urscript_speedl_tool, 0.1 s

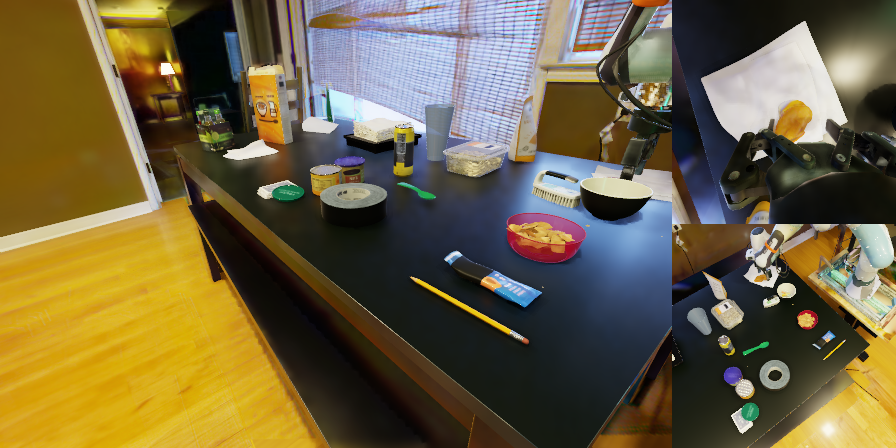R 695 307 750, -2 100 -2, -79 -2 -62, 88. Camera 330, -3 45 89, 100 7 0

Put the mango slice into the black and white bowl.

speedl(in_tool([-0.001, -0.001, 0.005, 0.00, 0.00, 0.00]), a=5)
rq_move(0)
